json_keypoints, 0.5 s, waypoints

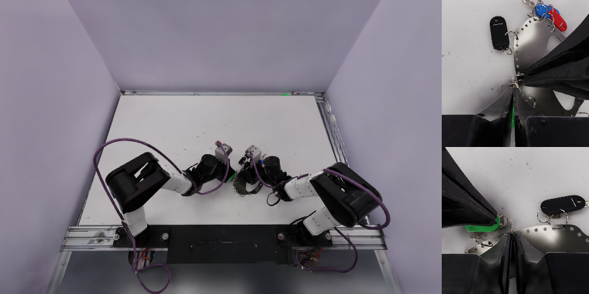R 260 -85 24, 55 68 -48, 69 -69 -19, 2. L 263 -45 35, 52 -73 -44, -63 -68 38, 4. Camera -110 11 854, 52 -1 -86, -1 -100 0
{"right": {"points": [193.8, -167.0, 81.4, 252.6, -77.5, 26.1, 267.9, -92.8, 21.9]}, "left": {"points": [200.4, 42.9, 87.4, 255.5, -53.1, 39.4, 270.3, -37.2, 30.4]}}

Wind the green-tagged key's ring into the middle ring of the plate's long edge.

{"right": {"points": [197.1, -164.2, 81.5, 255.5, -74.7, 25.9, 269.5, -88.4, 22.0]}, "left": {"points": [200.0, 42.5, 87.6, 256.2, -52.2, 39.1, 268.8, -38.7, 31.4]}}
